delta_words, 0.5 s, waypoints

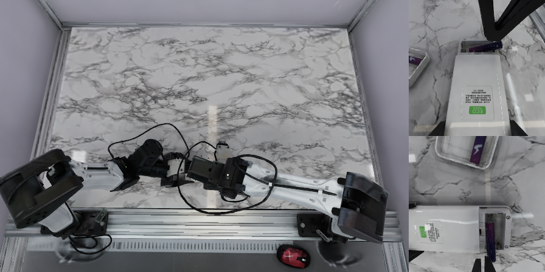R 42 811 118, -8 98 16, 99 9 -6, 4. L -47 850 141, 85 53 -4, -4 0 -100, 55. Camera 863, 0 95 30, 100 0 0

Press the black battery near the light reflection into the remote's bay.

R right 7 near 10 tipaway 2 cw 1 tipright 1 close 1 L right 0 tipright 1 close 6
